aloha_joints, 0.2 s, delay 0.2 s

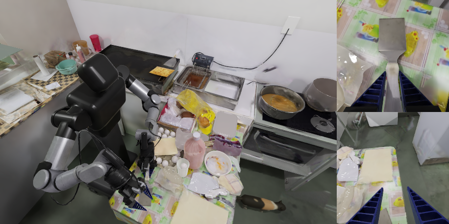R joints -19 -66 -6 -124 -45 76 -51, 486 -376 251, 79 -7 -61, -9 -100 0, 51. L joints -63 14 -63 -81 48 57 83, 361 -185 26, 20 -55 -82, -94 -34 0, 30. Camera 661 -565 1108, -26 64 -72, 93 38 0
[-1.108, 0.236, -1.101, -1.416, 0.836, 0.999, 1.442, 0.29, -0.334, -1.147, -0.105, -2.158, -0.788, 1.330, -0.892, 0.50]

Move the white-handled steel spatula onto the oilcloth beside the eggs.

[-1.129, 0.244, -1.131, -1.415, 0.854, 0.980, 1.421, 0.00, -0.334, -1.147, -0.105, -2.158, -0.788, 1.330, -0.892, 0.49]
